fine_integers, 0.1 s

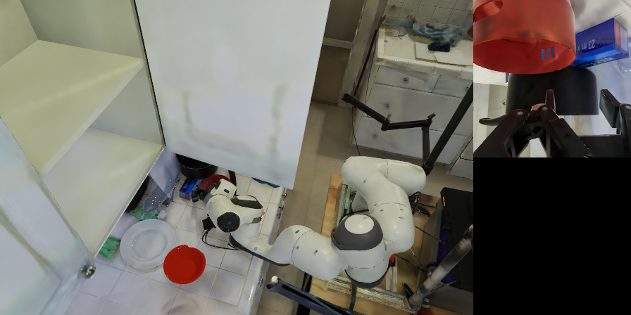R 612 67 121, 54 -67 -51, 78 62 0, 47. Camera 229 827 1214, 21 -64 -74, -95 -31 0
61174,6741,12073,9323,19400,-5327,4668

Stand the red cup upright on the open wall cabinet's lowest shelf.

61210,6564,11849,9284,19426,-5368,4650
